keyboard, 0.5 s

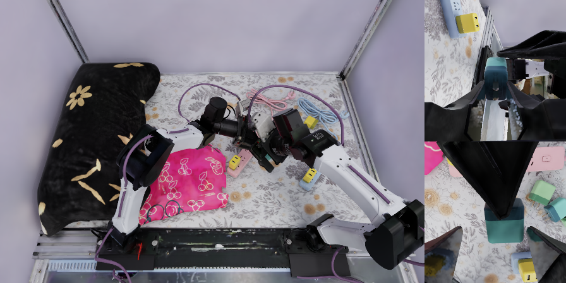R 170 794 425, -39 81 44, 64 -11 76, 76. L 150 802 459, 97 18 -16, 14 -96 -26, 26. Camera 964, -1 86 51, 100 1 0

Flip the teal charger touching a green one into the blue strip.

R> d32 r74 s5 k10 e19 j35 L> a15 r63 s6 k8 q5 l15 x14
